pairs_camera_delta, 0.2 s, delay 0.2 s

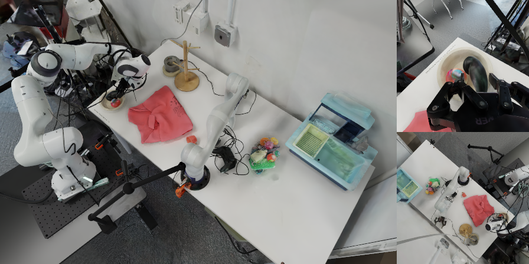R -507 -239 1580, -66 44 61, -2 -82 57, 62. Camera 1355, 0 -46 -89

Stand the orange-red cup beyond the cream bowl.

position x=+9 y=-14 z=-36 rotation rx=-0.1 ry=+0.1 rz=+0.3 grip=-1
